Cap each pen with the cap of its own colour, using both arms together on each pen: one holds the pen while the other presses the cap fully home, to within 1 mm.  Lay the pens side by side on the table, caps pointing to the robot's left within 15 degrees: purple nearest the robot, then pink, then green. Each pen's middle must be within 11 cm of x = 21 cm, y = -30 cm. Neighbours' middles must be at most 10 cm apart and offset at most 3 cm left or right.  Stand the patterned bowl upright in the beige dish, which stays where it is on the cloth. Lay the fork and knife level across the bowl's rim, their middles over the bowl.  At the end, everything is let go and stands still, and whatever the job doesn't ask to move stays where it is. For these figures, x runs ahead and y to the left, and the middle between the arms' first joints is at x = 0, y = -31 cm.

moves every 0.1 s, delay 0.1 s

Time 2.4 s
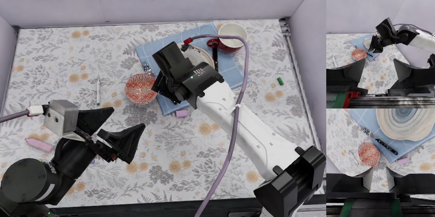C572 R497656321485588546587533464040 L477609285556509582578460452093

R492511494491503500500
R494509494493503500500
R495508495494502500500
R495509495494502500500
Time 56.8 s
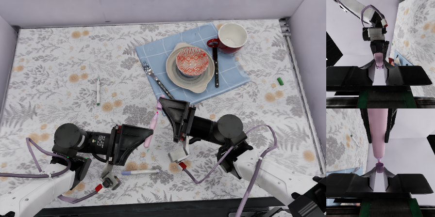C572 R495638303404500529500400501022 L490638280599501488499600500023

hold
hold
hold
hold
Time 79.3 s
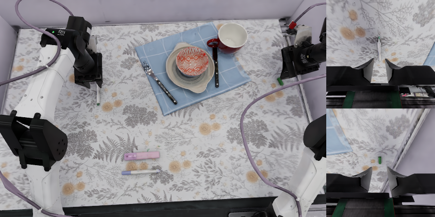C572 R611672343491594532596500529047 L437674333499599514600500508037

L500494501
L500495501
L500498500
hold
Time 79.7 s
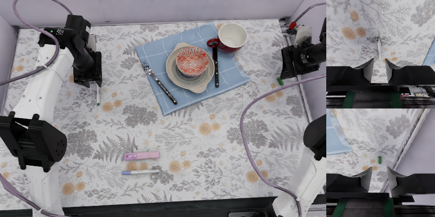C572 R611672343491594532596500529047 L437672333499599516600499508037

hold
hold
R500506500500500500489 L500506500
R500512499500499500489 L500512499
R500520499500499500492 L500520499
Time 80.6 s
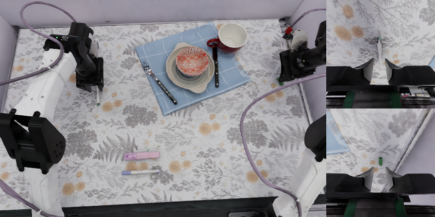C572 R611678341490595530596500530037 L437680331499599513600500507037

R501515503 L501508505
R501514502 L501508504
R500515502 L500509503
R500516501 L500511502
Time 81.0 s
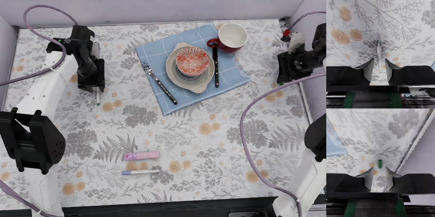C572 R611681342491594531595500530037 L437682332499599515600499507037

R500516501 L500511501
R500515500 L500508501
R499513499 L500506501
R499511499 L500503501
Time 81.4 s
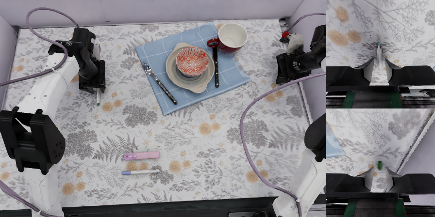C572 R611682343491594532595499530037 L437684332499599515600499507037

R499510499 L500503501
R499510498 L500503500
R499510498 L500503500
R499509498 L500503499
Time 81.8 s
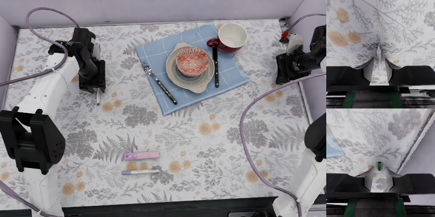C572 R611683342491594532595499530037 L437685333500599516600499507037

R500504500 L500503499
R500502501 L500502499
R499502500 L500502499
R499502499 L500502499
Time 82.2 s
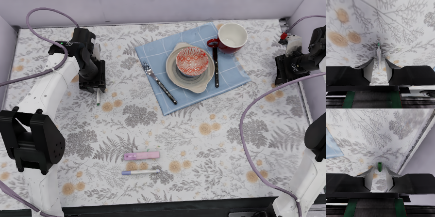C572 R611684342491594532595499530037 L437685333500599516600499507037

R499503499 L500502499
R500502499 L500502499
L500502499
L500502499
L500502499
L500502499
L500502499
L499502499
L499502499
L499502499
hold
L500502499
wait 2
R500501500499499501464 L500501499499500501463
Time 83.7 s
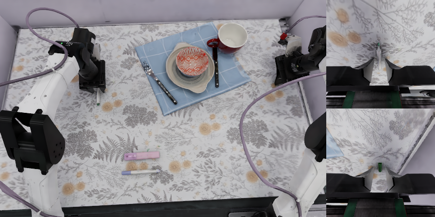C572 R611684342491594532595499530037 L437685333500599516600499507037

R500501500499499500464 L500500499499500501463
R500501500499500500476 L499500499499500501475
R499505499499500500490 L498500500499499501489
R500506498499500501490 L498500500499499501489
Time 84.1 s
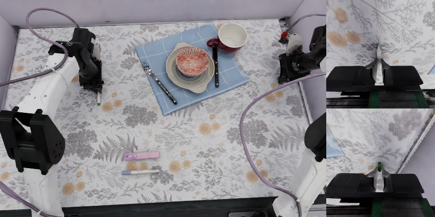C572 R611683343490594532595499530011 L437685333500599516600498507011

R500505498499500501490 L498500500499499501489
R499499498 L499494499
R499492499 L498489500
R498481499501497500490 L500474497500501499490
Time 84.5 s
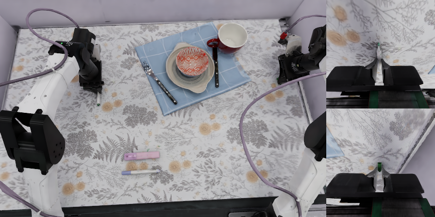C572 R611684342490594531595500531011 L437684331500599514600499507011

R498472500503494499490 L501461495500503497490
R487464496508487499490 L510454479500507491490
R476455492512482499490 L518449463499510487490
R468453490515480498490 L523453453499512484490
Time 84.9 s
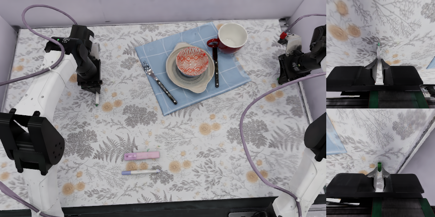C572 R609682339486595529593502538011 L438678327504599511600495505011

R465451496518479497490 L526458454501512484490
R464458503520480497490 L526470460501511484490
R463471502518480498490 L528481462501512484490
R464480499516481498490 L532485463501512484490
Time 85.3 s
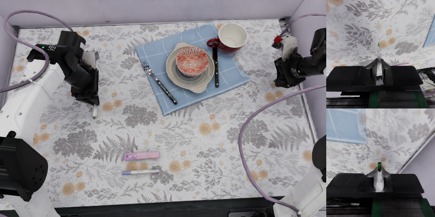C572 R599672334480591537584497554011 L442669312517598507599483498011

R466481498516482498490 L533485463502513484490
R465479499518481498490 L534482464503512484490
R464477500519481498490 L533481464504512483490
R464476501519482498490 L532482464503512483490
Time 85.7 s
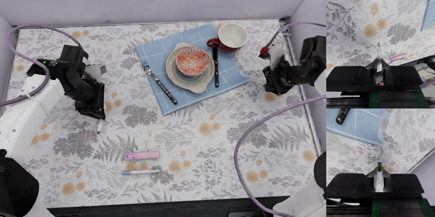C572 R589672330473588540574492567011 L450667299529596502595472490011

R464477501519482498490 L532483463502512483490
R463479499518482499490 L532483463502512483490
R464481498517482499490 L532484462502512483490
R463481497517481499490 L532484460501512482490
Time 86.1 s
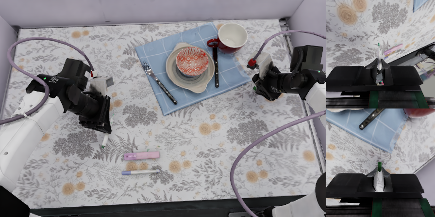C572 R580671327467584544563485576011 L455665288538592498591462484011

R462481497518481499490 L532484460501512482490
R462481496517482499490 L532484461501512482490
R462481496517482500490 L534484461501512482490
R462480496517482500490 L536484461501512482490
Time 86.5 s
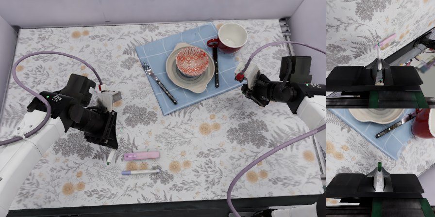C572 R568669322459579545547476585011 L463662275550586492583450476011

R462482495517482500490 L536484462500511482490
R458483493517480500490 L535486479500509483490
R455482492518479500490 L533487495500507485490
R462483494517482501490 L527489506500505487490
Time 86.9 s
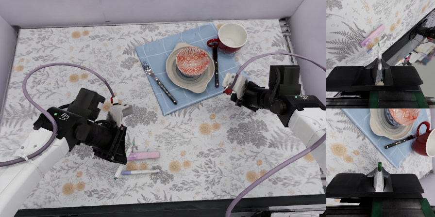C572 R557668318451575545532467589011 L471660266558580487574441468011

R461482493517481501490 L521492507500503490490
R460482493518481501490 L517491506500502492490
R464483494516483501490 L514490504501502493490
R460484491516482501490 L513490504501502494490
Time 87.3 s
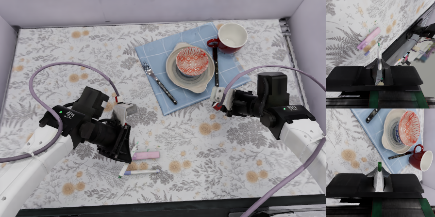C572 R546667314443570543515458589011 L473660267560578486572439468011

R459483491517481501490 L513490504501502494490
R464484492515483501490 L513491504501502494490
R461484490515482501490 L511492503501502495490
R460483490516481502490 L507496501500501496490
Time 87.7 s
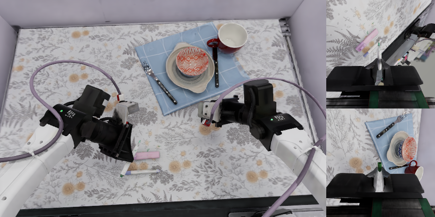C572 R536665311437567539500450586011 L475658268563576486569437466011

R465485490515484502490 L503498500
R461485488515482502490
R460483489516481502490
R464483491515483502490
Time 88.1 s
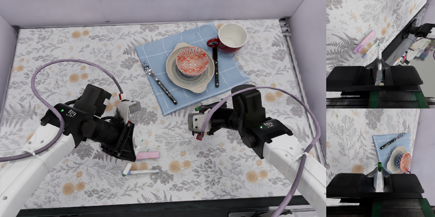C572 R527665307431564534488443581011 L477658268565575486568435466011

R461484488515482502490
R460485487515481502490
R465486488514484502490
R462486486514482502490
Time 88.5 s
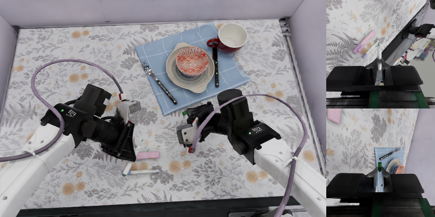C572 R514663302425560527472434570011 L477658268565575486568435466011

R461488486514481502490
R465490487513484502490
R462490486513482502490
R461490486514482502490
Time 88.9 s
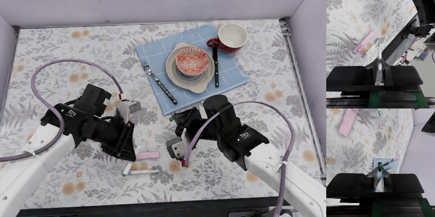C572 R504661297421558520461428558011 L477658268565575486568435466011

R465490488512484502490
R466488488512484503490
R470485491512486504490
R471483492512487504490
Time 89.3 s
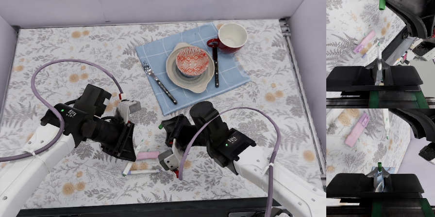C572 R496663292420558512452425546011 L477658268565575486568435466011

R473483492511488504490
R476484494509490504490
R481485495508492504490
R485486495507493504490
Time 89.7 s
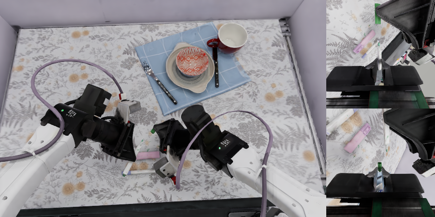C572 R491662289419558507448423537011 L477658268565575486568435466011

R486486494506494504490
R487486494506494504490
R487487493506495504490
R488487494505495504490
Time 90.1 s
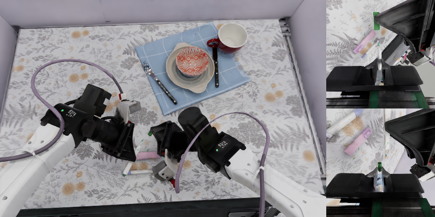C572 R489662287419558505447422532011 L477658268565575486568435466011

R490487496505496504490
R493488498504498504490
R494488499504498504490
R494488499503499504490
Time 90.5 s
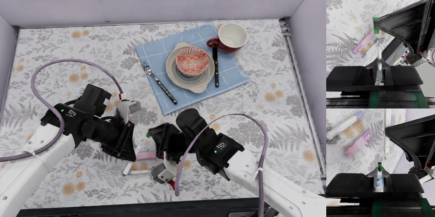C572 R488661286418558504446421530011 L477658268565575486568435466011

R494488499503499504490
R494488499503499504490
R495489500503499504490
R497491500502499503490
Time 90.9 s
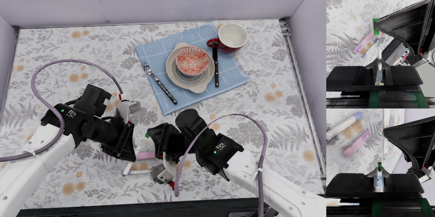C572 R486660286417556504447420528011 L477658268565575485568435466011

R499493500
R500496499
hold
hold
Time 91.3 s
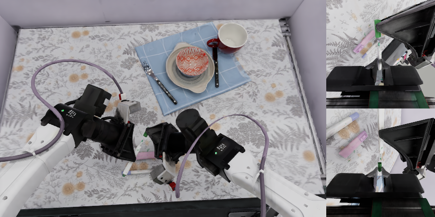C572 R486658286416554505449418527011 L476658268565575485568435466011

R501502500
R501502500
R501502500
R501502500
R501502500
R501502500
R501502500
R501502500
R501502500
R501502500
R501502500
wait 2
R499500497
R497499495
R496498495
R497498495
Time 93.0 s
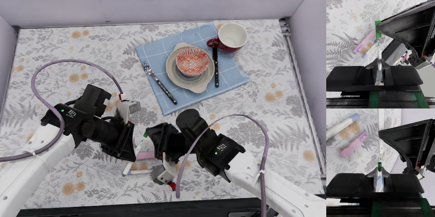C572 R486658285416554504449419527011 L476658268565575485568435466011

R498497497
R500497499
R500497500
R500497500
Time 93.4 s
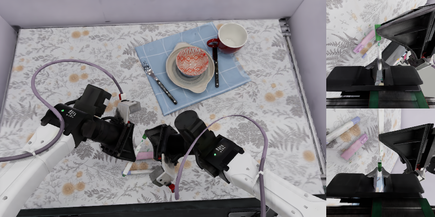C572 R485658284416554503448419528011 L476658268565575485568435466011

R500497500
R500497500
hold
hold
R501502501
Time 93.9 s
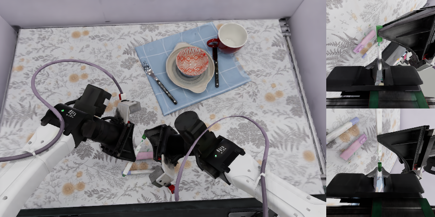C572 R485657284416554504449418527011 L476658268565575485568435466011

R500502501
hold
hold
hold
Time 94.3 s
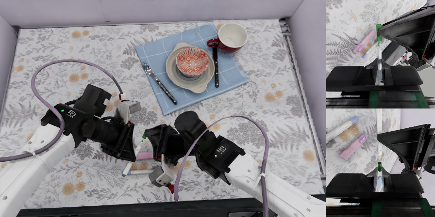C572 R485657284416554505449419527011 L476658268565575485568435466011

R498501497
R496502495500498500490
R495502493
R496501494
R496501494500498500490
R495500494
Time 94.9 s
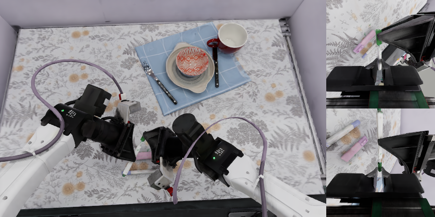C572 R484658282416555503448419526011 L476658268565575485568435466011

R496500496
R497500498
R499500499
hold
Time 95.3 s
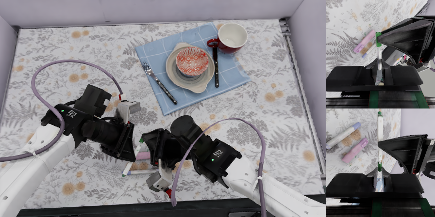C572 R483658281416555503448419526011 L476658268564575485568435466011

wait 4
R499499498500501501490 L501499502
R498499497500503501490 L502499504
R495500490499500501490 L504498510503500499490
R493500485497498501490 L507497516506500498490
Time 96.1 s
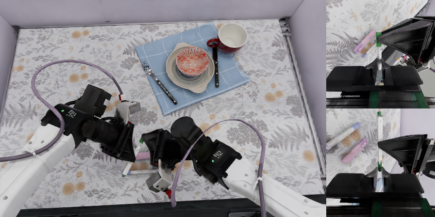C572 R483658281416554503448418526011 L476658268564575485568435466011

R491500477495493502490 L511495526511499495490
R488499468492488503490 L514492537517499493490
R485499456490483504490 L518487549523499491490
R482498445487478505490 L523483560528499489490
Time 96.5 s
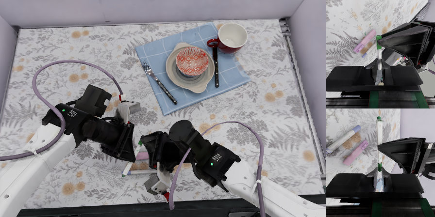C572 R482658279416554503449419527011 L476659268564575485568435466011

R483499446487479505490 L522483557527499489490
R484499448487479505490 L522483556527499489490
R485499452488481504490 L520485552525499490490
R486499456489483504490 L519486548523499491490
R489499465491486503490 L516489540519500492490
R491499472493489503490 L514491533516500494490
R492499477494491502490 L512492528513500495490
R492499477495491502490 L512492528513500495490
R494499481496493502490 L511493524511500495490
R495499485496494501490 L509494521509500496490
R496499487497495501490 L508494518508500497490
R497498490498496501490 L507495516507500497490
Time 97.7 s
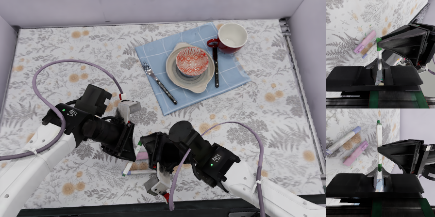C572 R482658279416554503449419527011 L476659268564575485568435466011

R498498493498497500490 L507495513505500498490
R499498495499498500490 L505496510504500498490
R499498497499499500490 L505496509503500499490
R499498497 L504496509503500499490
R499498497 L505496509503500498490
R499498497 L504496510503500498490
R499498497 L504496510503500498490
R499498497 L504496509503500498490
R499498497 L505496509504500498490
R499498496 L505497508504500498490
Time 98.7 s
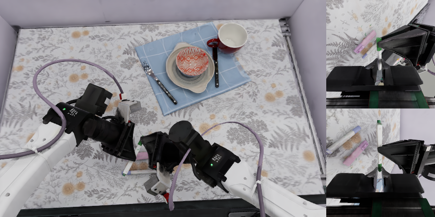C572 R482658279416554504449419527011 L477659269564575485568435467011

R499498496 L504497508504500498490
R499499496 L503497508504500498490
R498500495 L503498507504500499490
R498500495 L503499507503500499490
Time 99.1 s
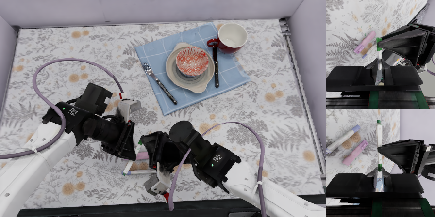C572 R482657280416554505449418527011 L477658269564575485568435466011

R498501495 L503499506503500499490
R498501495 L502499507503500499490
R498501495 L502499506503500499490
R498501495 L502499506503500499490
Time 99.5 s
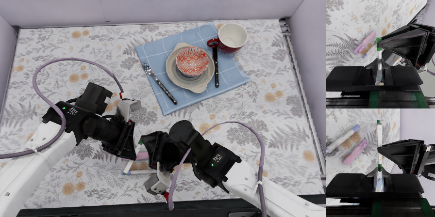C572 R482657280416554505449419527011 L477658269564575485568435466011

R500501499500499500526 L501500502502500499490
R501501502500500500526 L500500499500500500490
R501501502500500500524
R502498508503502500500 L496502490496500502490
R507494511504503500500 L493504485493500503490
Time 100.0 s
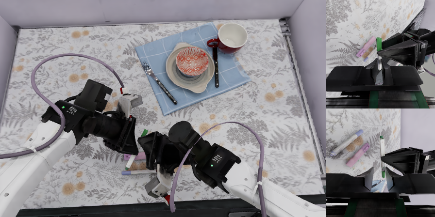C572 R482658277416555500448420528036 L478657273566574490566436462011

R511491511504504500500 L493504484493500504490
R518487510503505501500 L493504484493500504490
R524484511503506501500 L493504484493500504490
R529484514499512501500 L493506486491495506490
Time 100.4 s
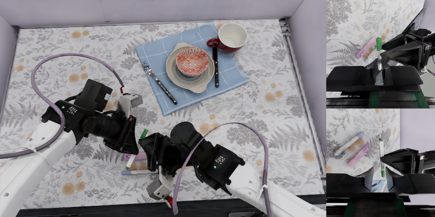C572 R484654276416554500449419529037 L478657273566574490566436462011

R532489515495518501500 L493507488491491508490
R531496516490522501500 L494510493490484510490
R531500519487526501500 L495513496490479513490
R530502526486529500500 L496513500491476514490
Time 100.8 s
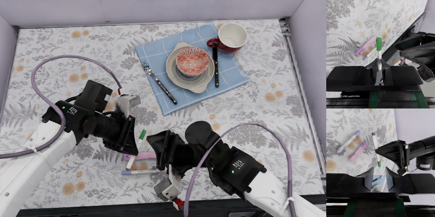C572 R490648276414551505455420540037 L478659272563577491574437475011

R530503530485531500500 L498511503492474515490
R529503532485531500500 L498511505493473515490
R529501534486532501500 L498512506493473515490
R527498536487532501500 L497513506493472515490
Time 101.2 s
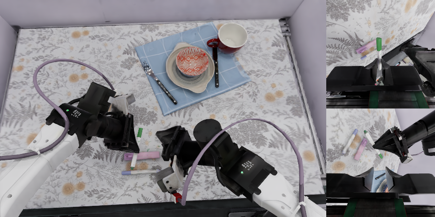C572 R496649280416553514466430563037 L478661275554584499584446498011

R526493538489532502500 L497513506493472515490
R524490540490532503500 L496514506493472516490
R524491541490532503500 L496515506493472516490
R524493541489532502500 L496516507493472516490
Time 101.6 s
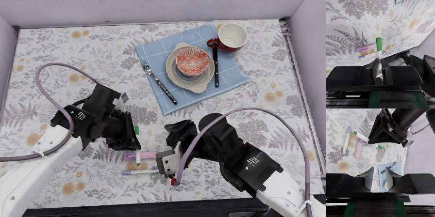C572 R501648285420554524483440578037 L478663277543590506587457522011

R524495541488532502500 L497517508493471516490
R524498541488532501500 L497517509493471516490
R525501540487533501500 L497515510493471517490
R526502540487533501500 L496514509493471517490
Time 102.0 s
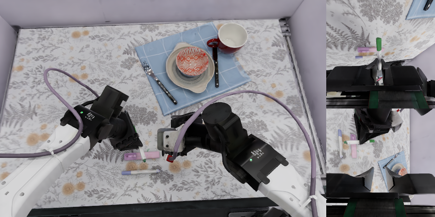C572 R504646291425557533503453588037 L479667280531595509583469546011

R526501540488533501500 L494515507493471517490
R526501541488532501500 L492516504492471518490
R526501540488532500500 L491516502492471518490
R526501540488532500500 L491516502492471518490
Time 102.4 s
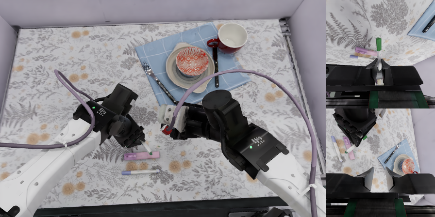C572 R508645297432562540525468591037 L480670283518598508571481568011

R527502539488532500500 L490516500492472518490
R528504538488532500500 L489517498492472519490
R528504538488532500500 L489517497491472519490
R528505537488532500500 L488517496491472519490
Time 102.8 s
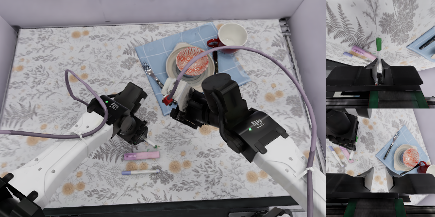C572 R511645304441567544546483587037 L481674285505600505553493584011

R528506537488531500500 L488516494491472519490
R525506531492525499500 L486512493493479517490
R524509528493523498500 L486511491494481516490
R523511526494522497500 L486510490494483516490
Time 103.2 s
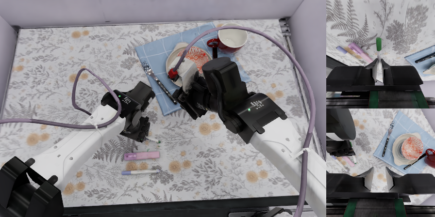C572 R515646308448573545562496578037 L481678286495600498533503594011

R521510527495521497500 L486510490494483515490
R520508527498518497500 L487509490494488514490
R519509524499516497500 L486509490495490513490
R517509521500515497500 L486509490495492512490
